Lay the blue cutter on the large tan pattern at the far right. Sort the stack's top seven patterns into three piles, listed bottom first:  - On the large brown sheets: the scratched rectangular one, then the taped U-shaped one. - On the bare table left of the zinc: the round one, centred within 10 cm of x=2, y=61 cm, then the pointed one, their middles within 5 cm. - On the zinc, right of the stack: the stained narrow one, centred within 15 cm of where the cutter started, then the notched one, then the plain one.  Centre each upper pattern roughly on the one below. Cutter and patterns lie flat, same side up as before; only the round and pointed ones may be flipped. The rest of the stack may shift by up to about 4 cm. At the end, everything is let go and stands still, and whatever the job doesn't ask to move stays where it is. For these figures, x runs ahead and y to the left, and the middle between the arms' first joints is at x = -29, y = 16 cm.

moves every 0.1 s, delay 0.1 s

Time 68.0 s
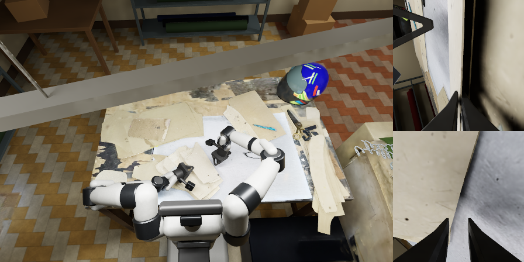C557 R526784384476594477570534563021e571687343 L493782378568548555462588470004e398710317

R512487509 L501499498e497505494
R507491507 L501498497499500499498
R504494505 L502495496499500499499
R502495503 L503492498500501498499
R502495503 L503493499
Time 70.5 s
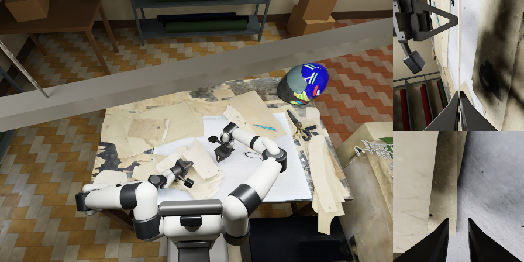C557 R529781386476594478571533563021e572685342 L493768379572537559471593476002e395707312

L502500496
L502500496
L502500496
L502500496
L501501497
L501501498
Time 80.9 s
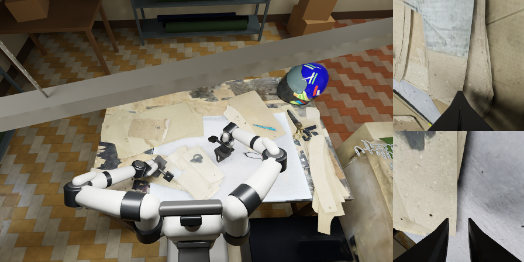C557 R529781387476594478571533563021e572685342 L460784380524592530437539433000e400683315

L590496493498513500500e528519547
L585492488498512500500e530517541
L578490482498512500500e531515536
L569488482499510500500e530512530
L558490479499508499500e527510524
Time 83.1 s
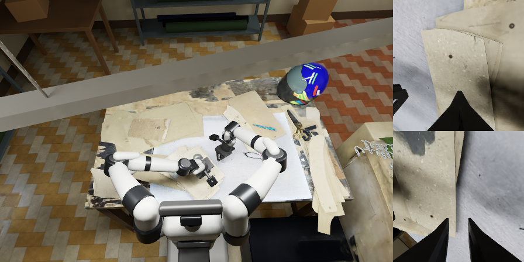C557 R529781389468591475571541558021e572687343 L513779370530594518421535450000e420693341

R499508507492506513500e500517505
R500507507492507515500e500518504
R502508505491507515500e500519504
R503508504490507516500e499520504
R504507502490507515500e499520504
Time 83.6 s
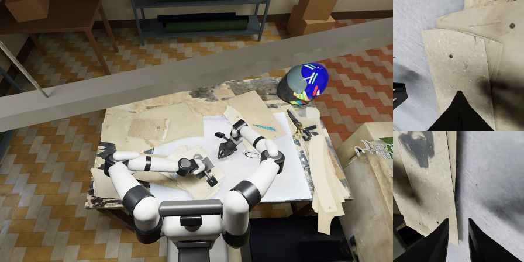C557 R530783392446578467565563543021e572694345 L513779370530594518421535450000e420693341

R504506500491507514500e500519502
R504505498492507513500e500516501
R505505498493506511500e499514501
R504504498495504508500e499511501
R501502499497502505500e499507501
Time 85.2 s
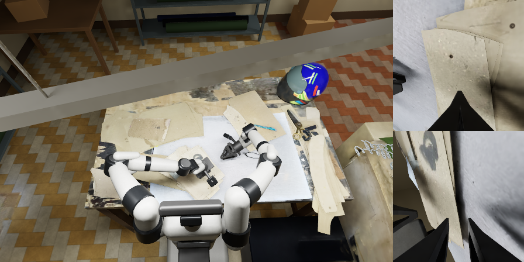C557 R533785392425556465551583523021e572703346 L513779371530594518421535450000e420694341

L484517528
L483518527
L487517522
L489516518
L494515509
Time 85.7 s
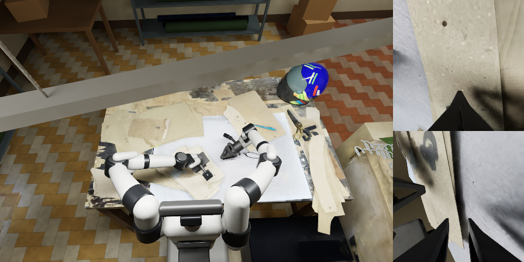C557 R533785392425556465551583523021e572703346 L507785382529594518421535449000e419696341

L498514505
L502512501
L501512500
L500509500
L499506499
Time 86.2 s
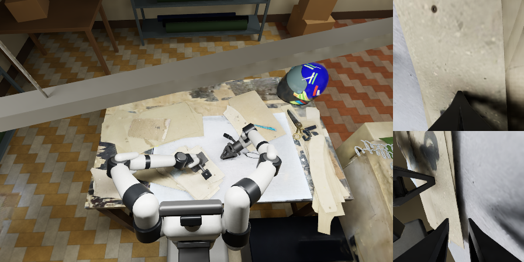C557 R533785392425556465551583523021e572703346 L506790384530594519422535449000e420699342

L498505499
L498505500
L501505502
L504505504
L505505504
L503505503
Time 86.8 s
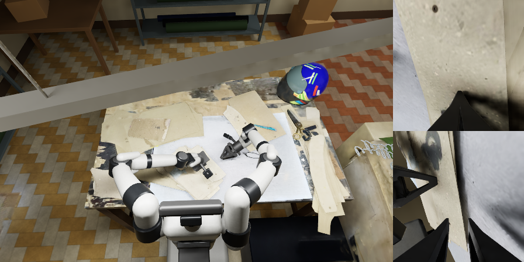C557 R533785392425556465551583523021e572703346 L509790386531593520422536449000e422701343

L502505502
L502505502
L502505502
L501505502
L500504501
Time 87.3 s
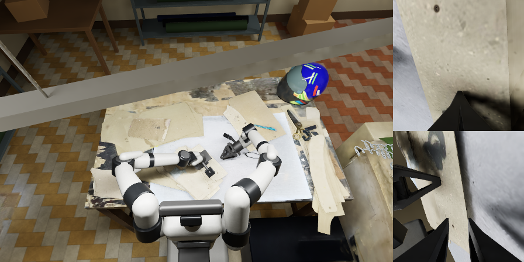C557 R533785392425556465551583523021e572703346 L511790388531593520422536450000e424702344

L499504500
L498504500
L497504499
L497504499
L500500500500500500500
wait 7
R498505499499499502500 L500495500
R495510497499499503500 L499490500
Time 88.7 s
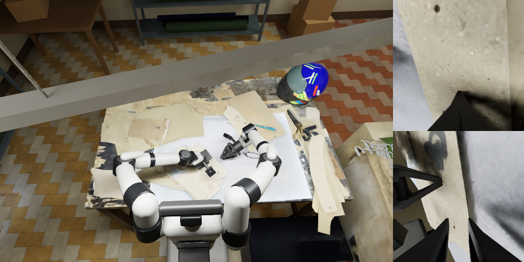C557 R533785392425556464551583523021e572703346 L512790388531593519422536450000e424702345

R496509497 L500491499
R496509497499500503500 L499491500
R495510499498500504500 L499489501
R497508499 L499490501
R495508496499499502500 L498493501
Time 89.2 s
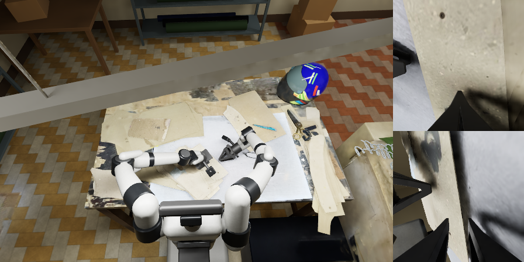C557 R530790391422551462546586521021e570707347 L512787387531593518422536450000e423701344

R495507497500499502500 L496496499
R493505497 L495496498
R492504497 L494496498
R492503496 L494497497
R490504495 L495497497
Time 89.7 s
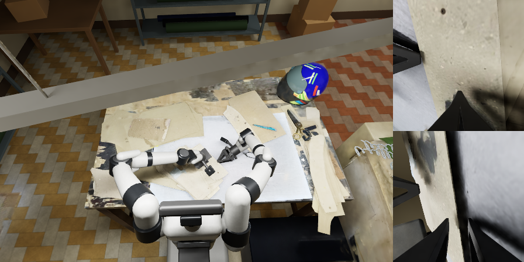C557 R528792390422549462544587521021e569709347 L510785387531593519422536449000e422699343

R489504493499500500496 L495497496
R490504492 L494498496
R495505494498500500489 L494498496
R501505496498500500492 L494498496
R503504498499500500493 L495498495
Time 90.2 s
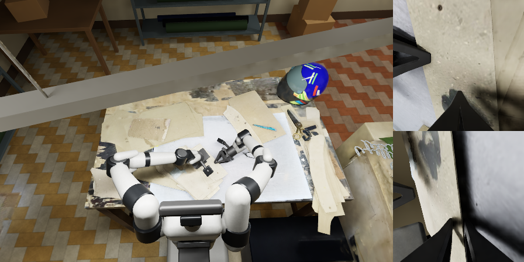C557 R523792388421548462543588521012e569710347 L508784386531593519422536449000e420697342

R505504499499500499494 L495498496
R504503500500500498489 L495498495
R505503500500500498489 L496497495
R505501500500500498490 L496498495
R504499499 L496497496
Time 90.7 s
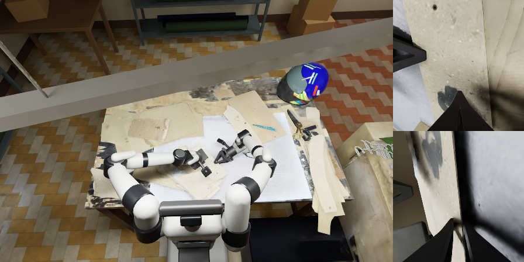C557 R523792388420546461541589520011e569710347 L505783385530593519422536449000e418695341

R505495500 L496497495
R505492500499501499490 L496497495
R505489498498501500491 L496498496
R505487497 L497498496
R505488497498500499493 L498498496
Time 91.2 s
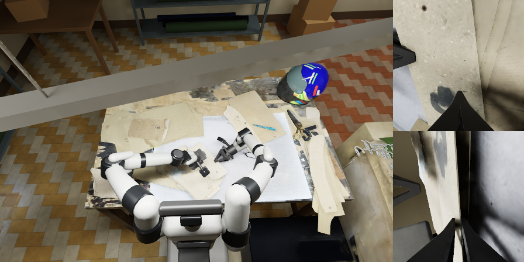C557 R523787389419545461540589520007e570708347 L503782384530593519422536449000e417694339

R504489498498500499494 L499497496
R502488497498501500495 L499497497
R501486496 L500497497
R503487497499501499496 L500498496
R503488498499500499497 L500498496
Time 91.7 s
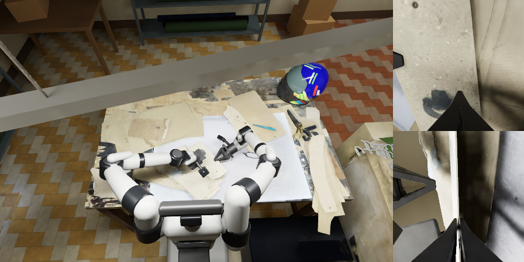C557 R522781388419543460538590519003e572705346 L502781384530593519422536449000e416693339

R503492498 L500498497
R501491498498500500498 L500498497
R501490498 L500498497
R501489498499501501499 L500498497
R501489499 L500498497
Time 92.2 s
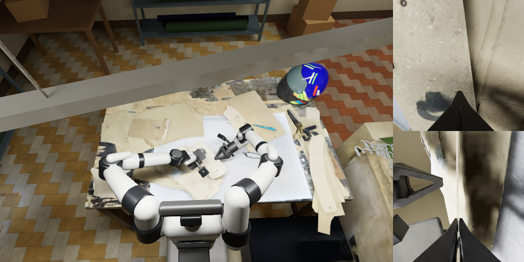C557 R522776387419542460538591518001e573702345 L502780383530593519422536449000e415692338

R502491499 L500498497
R501492499 L500498497
R500492499498500501499 L500498497
R501493499 L500498497
R501494499 L500499497
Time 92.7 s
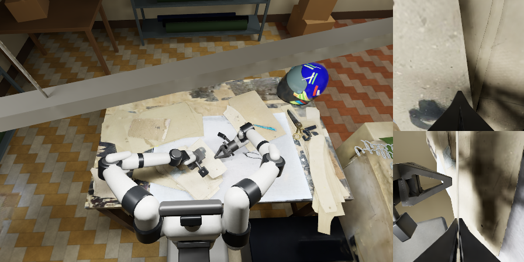C557 R522773387418540460536591518001e574700344 L502779383530593519422536449000e415692338

R502495499 L500499497
R502494499 L500499497
R502496499 L501499497
R502496499 L500499498
R501495499 L500499498
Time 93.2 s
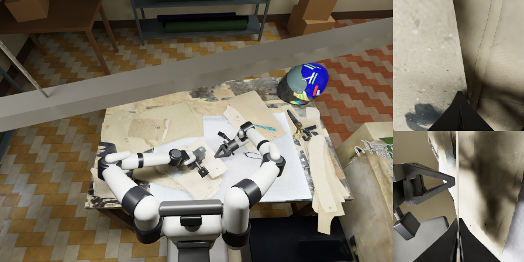C557 R522771387418541460537591518001e574699344 L502779383530593519422536449000e415691338

R502494499 L500498499
R501493499499501501499 L500498500
R501493499 L499497500
R501493499 L499497500
R501493499 L499497500
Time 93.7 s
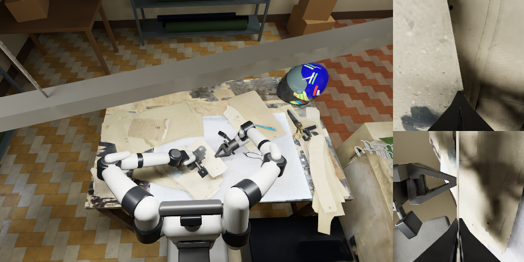C557 R523769387418540460536592517001e575698344 L502778382531593519422536449000e415691337

R501494499
R501496499
R501497499
R500497499
R500497499
R500498499
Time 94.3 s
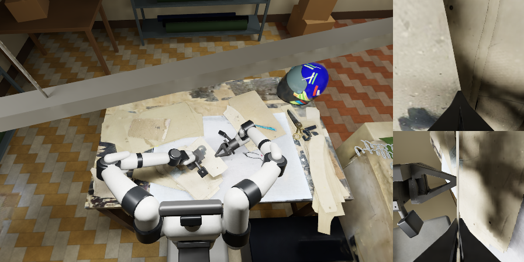C557 R523768387418540460536592517001e575698344 L501778382531593519422536449000e414690337

R500498499
hold
hold
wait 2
R510503500500503501499e504500496
R538511497500510500499e517500485
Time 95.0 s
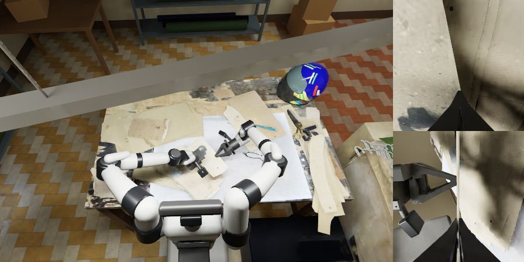C557 R523768387417540460536592516001e577697342 L502777382531593519422536450000e414690337

R573521493501519498499e530499471
R597528486501525494499e536497461
R596527481500525491499e532494461
R568518483500517493499e520495472
R531510491500507496499e508498488
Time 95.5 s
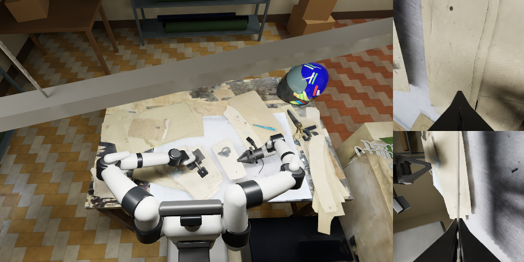C557 R557775383411543488543590504001e588695330 L502777382531593519422536449000e414690337

R506505499
R499503501
R501503501
R501503501
R502504500
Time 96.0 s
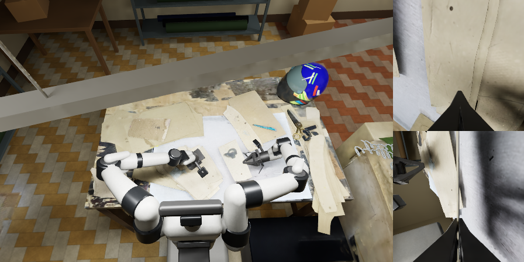C557 R561776381411545491545589502001e590695328 L502777382531593519422536449000e414690337

R501503500
R501502500
hold
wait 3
R500506500
R500512500
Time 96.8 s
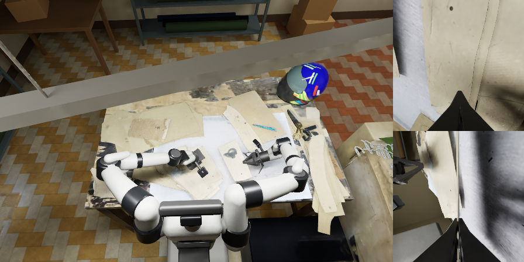C557 R561776382411545492545589503001e590695328 L502777382531593519422536449000e414690337

R500513499
R503513500500501498499
R506512501501501496499
R508515501500500495499
R508514498499500496499
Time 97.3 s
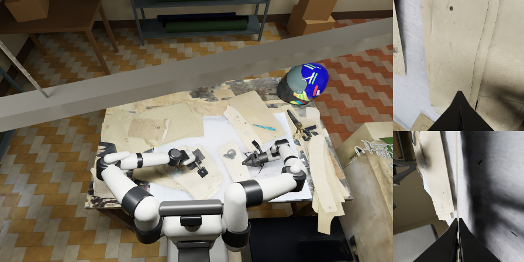C557 R561781383412547492546588504001e590698329 L502777382531593519422536449000e414690337

R507517497499500495499
R508520495499500494499
R507518495498500495498
R507518494498500495497
R507520494498500493497
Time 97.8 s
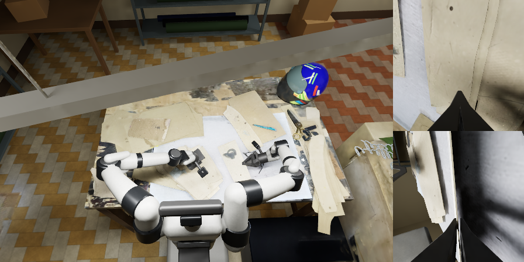C557 R562785384413549493549587506004e589700330 L502777382531593519422536449000e414690337

R506521493498500492514
R505518493498501493500
R501512493498501496508
R498502497
R500499499499500500506
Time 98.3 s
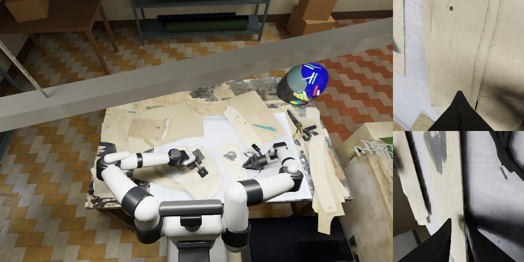C557 R564792382418557493557582505015e589701330 L502777382531593519422536449000e414690337

R503497499499500500506
R509497499499500500505
R513498499
R516496500
R514492501
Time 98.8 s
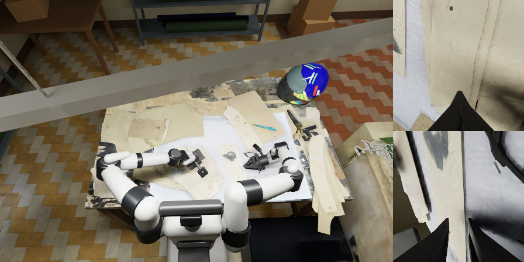C557 R567791382418557492557582504021e589700330 L502777382531593519422536449000e414690337

R512484501
R512478501
R504475499
R493474497
R491484497
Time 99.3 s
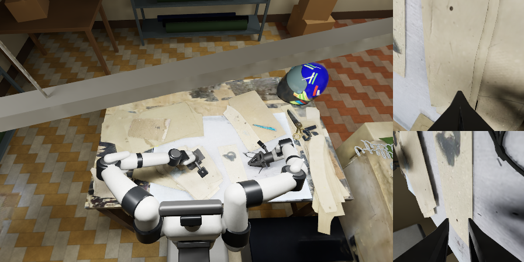C557 R569782382418557493557582504021e589696329 L502777382531593519422536449000e414690337

R498493499
R501499498
R502500498
R502500498
R501500498
hold
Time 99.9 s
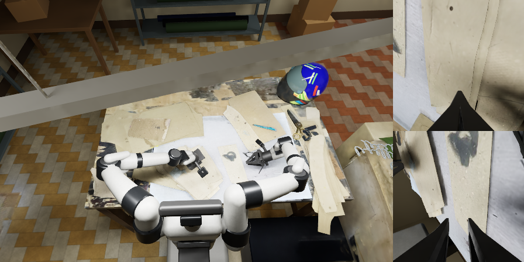C557 R567780382418557492557582505021e590694328 L502777382531593519422536449000e414690337

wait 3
R495502502500498500500e498502503
R480505509500494500500e492507513
R459509517500488501500e483514525
R438510524500483502500e473519536
R426507527500481503500e465519540
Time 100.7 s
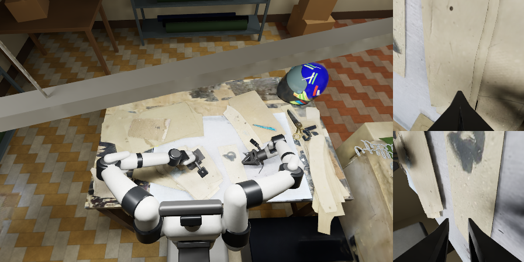C557 R559784385420557484557582508021e586697333 L502777382531593519422536449000e414690337

R423504526501481502500e460517538
R426501521501483501500e460513533
R438499514501486501500e465509525
R460498509501491501500e477505515
R484498505501496501500e490502507
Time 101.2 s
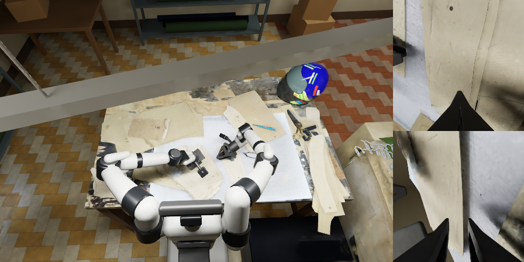C557 R525786393426555462550583524021e569704348 L502777382531593519422536449000e414690337

R500499503
R503500502
R501499502
R501499502
hold
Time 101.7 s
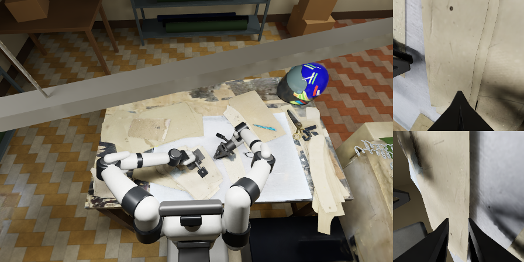C557 R523785393426555461550583524021e567705349 L502777382531593519422536449000e414690337

hold
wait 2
R498505499500500502500
R497510497499500503500
R496514494497500504500
R494516492497499505500
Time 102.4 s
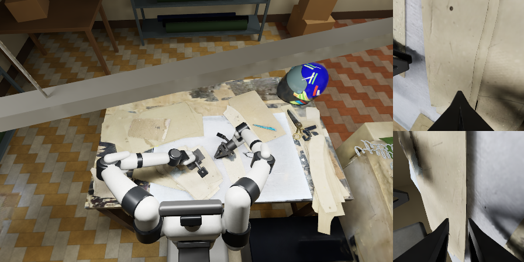C557 R524787394425554461548584524021e566706349 L502777382531593519422536449000e414690337

R492512494498499504500
R492509495498500503500
R491506495
R491504495
R491503495
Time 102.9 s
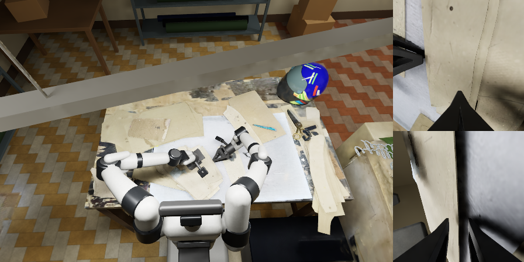C557 R522791391423549459544587521021e565710350 L502777382531593519422536449000e414690337

R489502494
R490503493499500500496
R491503493
R496504494499500500489
R499504496499500501491
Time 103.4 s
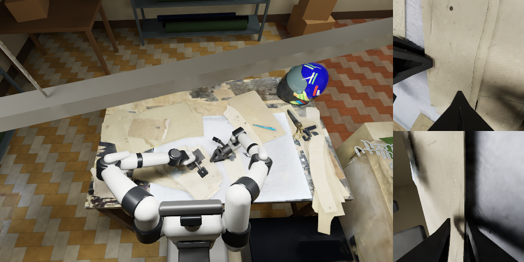C557 R517792390423549460543587523015e565711349 L502777382531593519422536449000e414690337

R502504497499500500493
R501504498499500500495
R501503498499500500490
R502503498500499499491
R501502498500499499492
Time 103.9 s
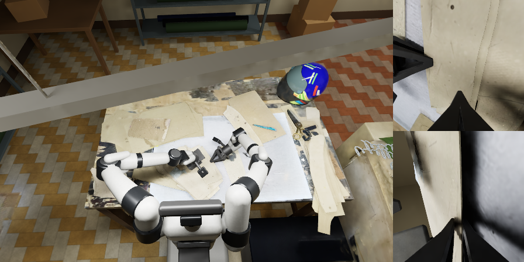C557 R517791390421547460542588521009e565711349 L502777382531593519422536449000e414690337

R501500498
R501496498499499500492
R501493497499500501492
R500487496498500501492
R500484495498500501494
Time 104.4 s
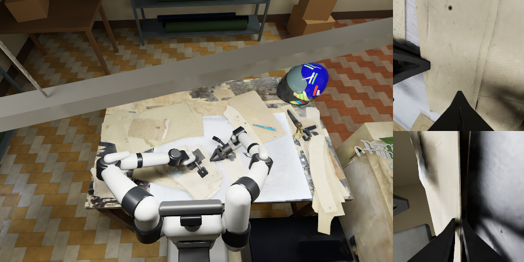C557 R517787390421545459540589521006e566709349 L502777382531593519422536449000e414690337

R499476495497500503495
R498468495497500504500
R501473497497500503500
R501480499498500502500
R500492498
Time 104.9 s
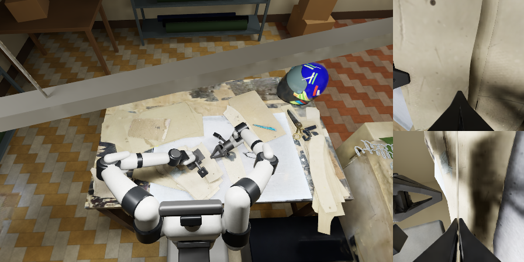C557 R517775390419540458536592519002e569704347 L502777382531593519422536449000e414690337

R500499496
R498500496
R498500496
R498500496
R499500497
R499500498
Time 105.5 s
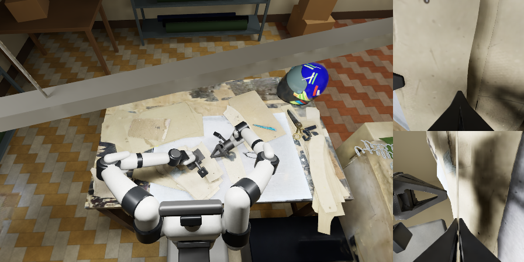C557 R517775389419540458536592518002e570703347 L502777382531593519422536449000e414690337

hold
hold
hold
hold
R511503501500503500499e505500497
R540509502500510499499e516500488
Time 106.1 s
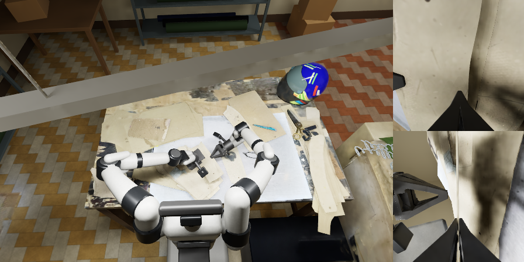C557 R517775389419539458535592517002e571703346 L502777382531593519422536449000e414690337

R574515502501518497499e529498478
R597518498501523495499e536496470
R596514493501522494499e532494470
R566507493502515496499e521495479
R528502498502506498499e508497491
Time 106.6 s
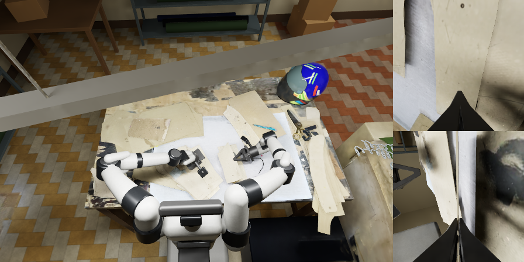C557 R553781388413545482545589506002e583701337 L502777382531593519422536449000e414690337

R503499502
R496499503
R498500503
R498500503
R499500502
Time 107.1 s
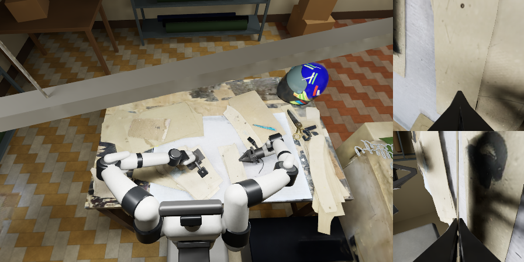C557 R557781387412546486546589505002e585700335 L502777382531593519422536449000e414690337

R500500502
hold
hold
R500506501
R500512500
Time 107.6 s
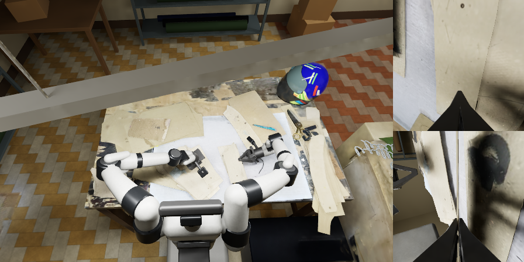C557 R556781388412546486545589506002e584701335 L502777382531593519422536449000e414690337

R499512499
R503514498499500498499
R506514500500500495499
R505510500501500495499
R504513498500500494499
